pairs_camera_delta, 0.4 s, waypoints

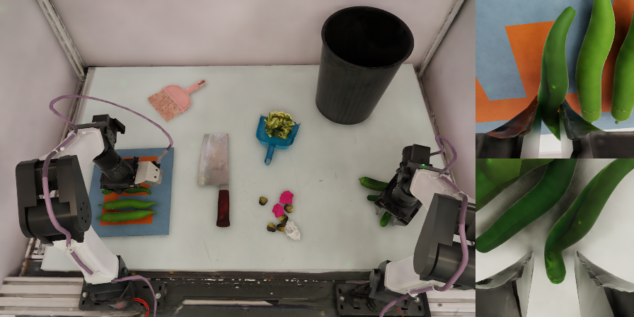R 399 150 1009, 19 34 92, 74 57 -36, 41. L -318 80 1041, 20 52 83, -7 85 -52, 15. Camera 968, -2 -51 -86

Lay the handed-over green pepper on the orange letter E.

R: position x=+0 y=-1 z=+0 rotation rx=+0.1 ry=+0.1 rz=+0.1 grip=-1 | L: position x=+0 y=+4 z=+8 rotation rx=-0.6 ry=+0.0 rz=-0.2 grip=-15
